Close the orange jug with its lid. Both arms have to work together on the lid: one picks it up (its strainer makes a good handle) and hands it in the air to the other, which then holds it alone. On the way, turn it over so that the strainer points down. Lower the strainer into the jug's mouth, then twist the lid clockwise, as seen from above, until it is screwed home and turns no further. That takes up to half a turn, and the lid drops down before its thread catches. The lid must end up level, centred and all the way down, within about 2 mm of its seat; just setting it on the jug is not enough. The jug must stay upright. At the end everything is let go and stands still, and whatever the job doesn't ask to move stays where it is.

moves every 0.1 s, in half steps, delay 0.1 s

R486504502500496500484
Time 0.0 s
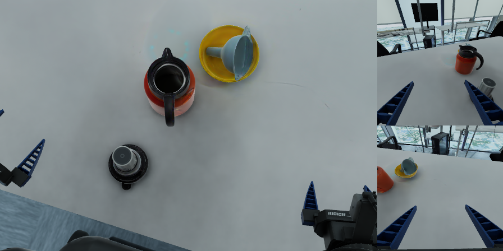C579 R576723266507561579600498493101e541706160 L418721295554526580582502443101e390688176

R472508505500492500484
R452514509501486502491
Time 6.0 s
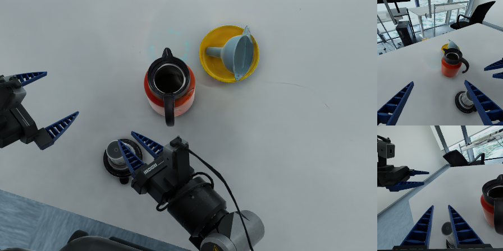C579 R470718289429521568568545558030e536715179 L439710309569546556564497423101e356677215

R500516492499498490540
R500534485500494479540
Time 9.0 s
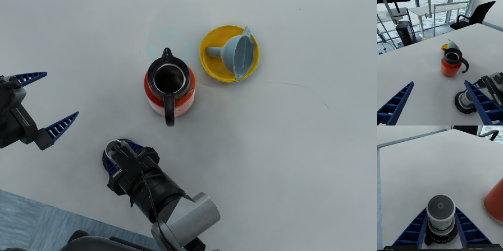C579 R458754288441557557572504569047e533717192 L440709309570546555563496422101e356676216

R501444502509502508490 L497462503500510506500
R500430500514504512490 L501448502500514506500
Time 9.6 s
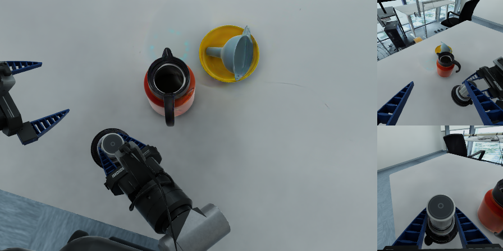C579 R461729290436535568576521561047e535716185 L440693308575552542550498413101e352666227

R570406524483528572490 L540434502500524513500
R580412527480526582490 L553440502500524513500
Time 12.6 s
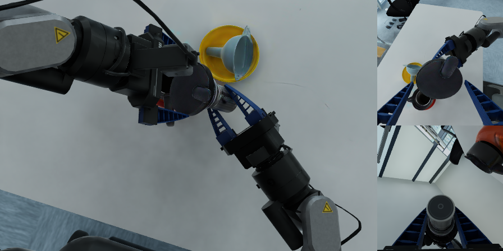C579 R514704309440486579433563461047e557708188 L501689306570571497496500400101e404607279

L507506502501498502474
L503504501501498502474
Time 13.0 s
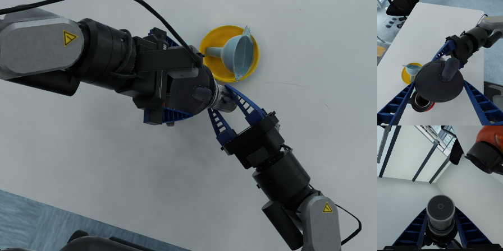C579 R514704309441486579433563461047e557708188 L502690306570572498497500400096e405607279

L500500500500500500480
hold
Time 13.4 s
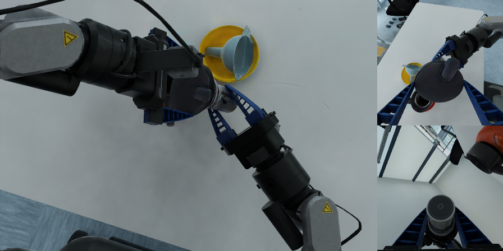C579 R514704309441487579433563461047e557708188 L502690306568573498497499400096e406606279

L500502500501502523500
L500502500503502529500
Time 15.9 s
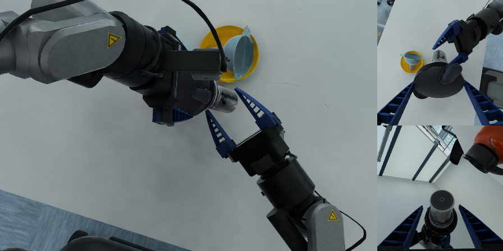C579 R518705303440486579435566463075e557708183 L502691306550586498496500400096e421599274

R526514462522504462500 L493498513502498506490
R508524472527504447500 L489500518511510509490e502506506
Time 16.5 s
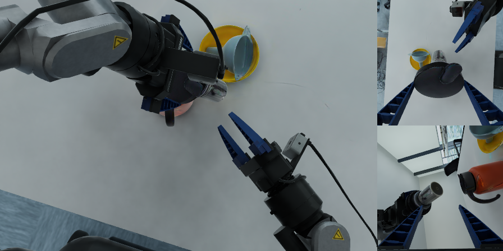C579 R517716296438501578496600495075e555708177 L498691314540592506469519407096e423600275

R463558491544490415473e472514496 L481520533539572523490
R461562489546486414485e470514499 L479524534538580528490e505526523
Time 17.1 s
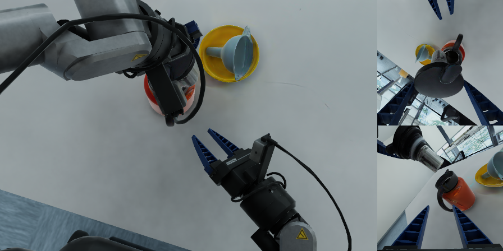C579 R506737293436523573573550547048e548711177 L492698325520596518404523483096e426606280

R459558504536478442500 L489528518520570529490
R463548509534482454500 L493524511515558527490e505530522
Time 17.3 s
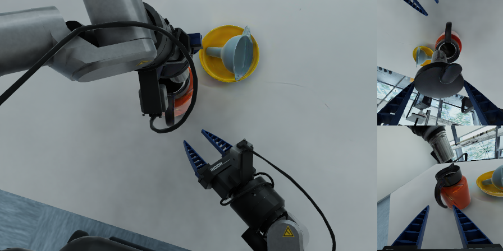C579 R502743294436528572577525559048e546712178 L491701327514597521401512511096e428608282

R466542513528486464500 L495522506511548522490e500530521
R478528511518492478500 L500518500504532511490
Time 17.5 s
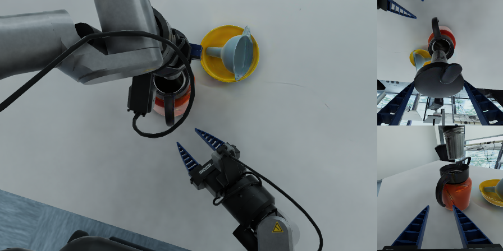C579 R499748295436529571576507565048e544713180 L490702328510597523404503529096e428610283

R487516511509496489500 L499514496502516508490
R496506508505498494500 L499508498501506504490
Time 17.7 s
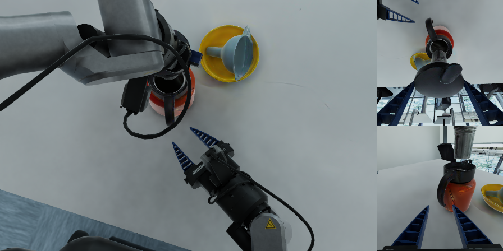C579 R497749296436529571575501566048e543714181 L490704328509597523406501535096e428611284

L499504498
hold
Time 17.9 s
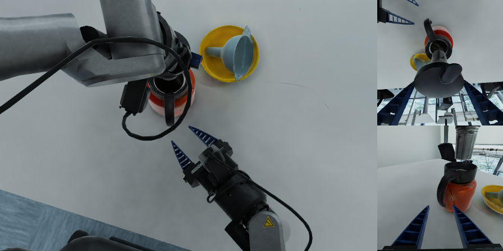C579 R497749296436529571575500567048e543714181 L490704328509597523407500536096e429612284

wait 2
R494502506500500500493 L499510498
R487504511500500500493 L501520496
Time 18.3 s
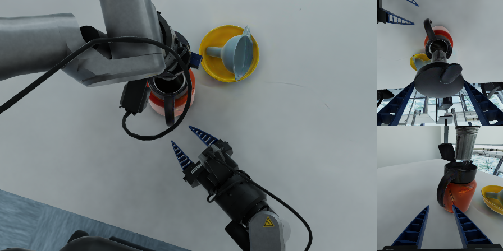C579 R497750297436529571575500567045e543714182 L490704328509597523407500536096e429612284

R478506517 L500534494
R474508525 L500544494
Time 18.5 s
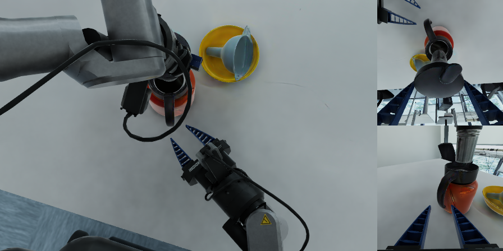C579 R495751298436529571575500567041e542714184 L490707327509597523407500536096e429613285

R473510527 L498552494e500534521
R473508527 L499556496e499542523
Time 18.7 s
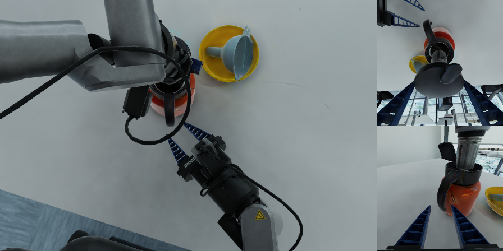C579 R492752301436529571575500567041e540715186 L490712327509597524407500536096e430616286

R478508524 L498558494
R483504518e507500523 L501558496
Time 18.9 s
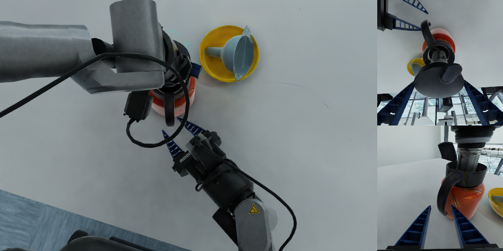C579 R490753303436529571575500567041e539716189 L490718327509597523407500536096e430619288

R490502509500500500460e515496514 L499554496
R496502501500498500460 L497550499e501538516
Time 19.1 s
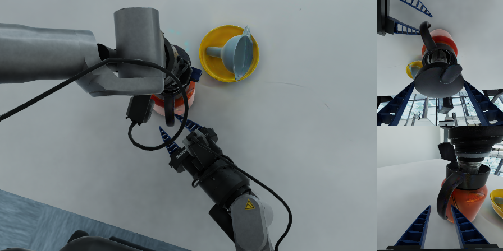C579 R489753305436529571575500567026e540716190 L490724327509597523407500536096e431622289

R500502500500500500474 L498538501e495538516
R500502500500500500479 L501528496
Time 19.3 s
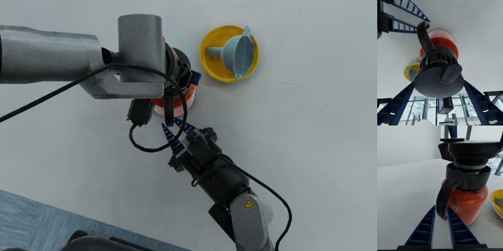C579 R489753305436529571574500567022e541715191 L490728327509597523407500536096e431625291

R500500500498500501479 L501512497
R500500500498500501479 L502504499
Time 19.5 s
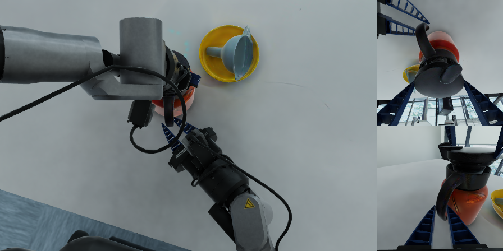C579 R489753305436529571575501567022e541715191 L490730327509597523407500536096e431627291

R501500497
R501500497
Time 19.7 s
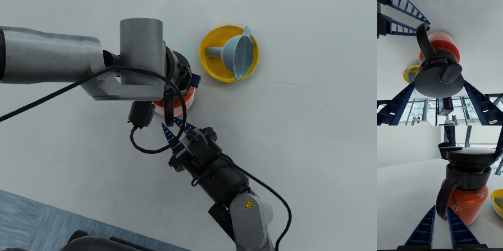C579 R489753305436529571575501567022e541715191 L490730327509597523407500536096e431627291

hold
R500500500
hold
L500504500498502501490
L498508501
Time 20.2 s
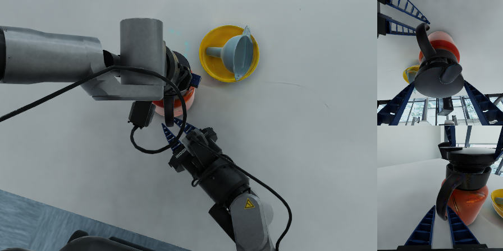C579 R489753305436529571575501567022e541715191 L490730327509597522407500537096e431627291

L499512498
L499514498
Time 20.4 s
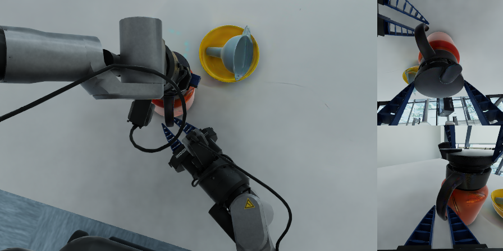C579 R489753305436529571575501567022e541715191 L490731327509597522407500537096e431628292

L499514498e488526510
L500514500e487530511
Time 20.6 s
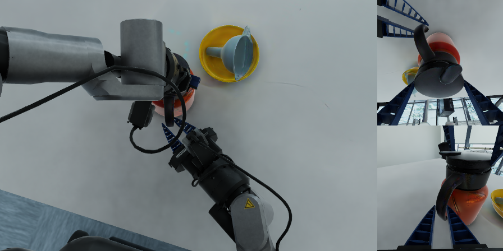C579 R489753305436529571575501567022e541715191 L490733327508597522407499537096e431630292

L500512500
L500508500
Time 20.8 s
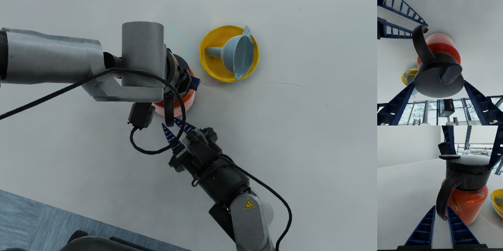C579 R489753305436529571575501567022e541715191 L490734327509597522407500537096e430632293

hold
hold
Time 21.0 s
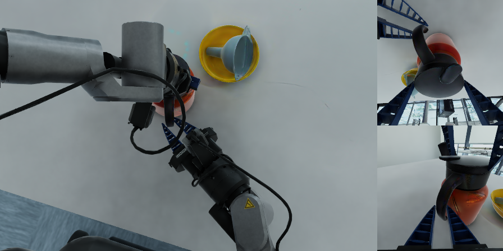C579 R489753305436529571575501567022e541715191 L490734327509597522407500537096e430632293

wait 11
L500500500500510500490
L502498499500520500490
L502498499499524498490
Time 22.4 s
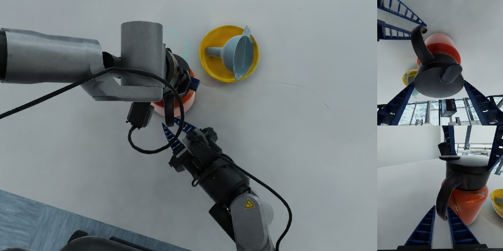C579 R489753305436529571575501567022e541715191 L490734327510597522410499544096e429632293

L502498499499524498490
L502498499499526498490e473516506
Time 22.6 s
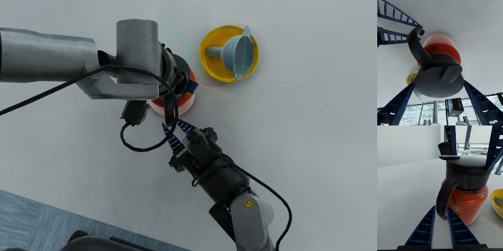C579 R489753305436529571575501567022e541715191 L490734327512597520415500552096e427633294

L502498499499528498490e471518507
L502498499499530498490
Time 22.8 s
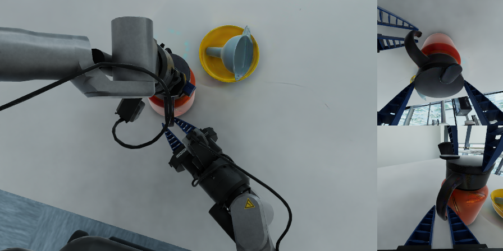C579 R489753305436529571575501567022e541715191 L490734327514597519421500561096e424635294

L502498499499532498490
L502498499499532498490
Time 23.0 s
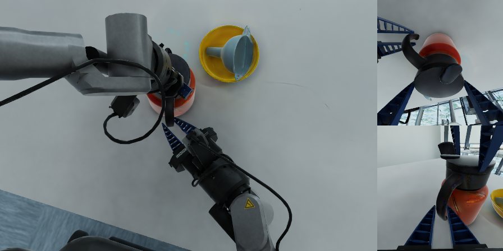C579 R489753305436529571575501567022e541715191 L490734327517597517430500571096e422636295

L502498499499534498490
L502498499499534498490
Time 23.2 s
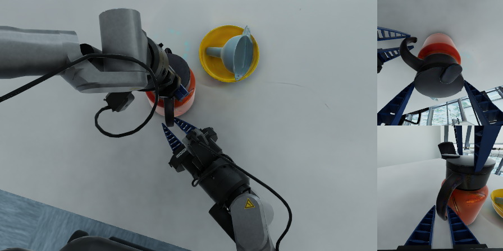C579 R489753305436529571575501567022e541715191 L490734327519597515440500580096e420637295

L502498499499534498490
L502498499497534499490
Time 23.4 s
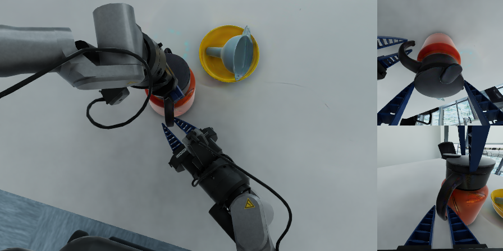C579 R489753305436529571575501567022e541715191 L490734327521597512452500588096e419638295

L502498499497534499490
L502498499499534498490
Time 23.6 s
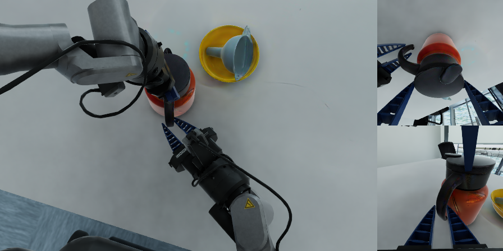C579 R489753305436529571575501567022e541715191 L490734327522597508464500593096e418639295

L502498499499536498490
L502498499499536498490
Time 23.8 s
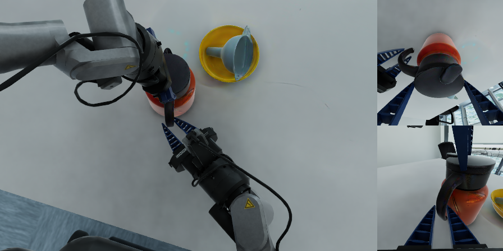C579 R489753305436529571575501567022e541715191 L490734327523597505478500598096e417641295

L501498497499534498490
L503498497497534499490
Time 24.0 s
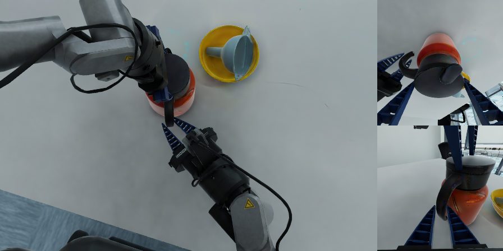C579 R489753305436529571574501567022e541715191 L490734327524597502491500600096e417643296

L504498499497534499490
L504498499499534498490
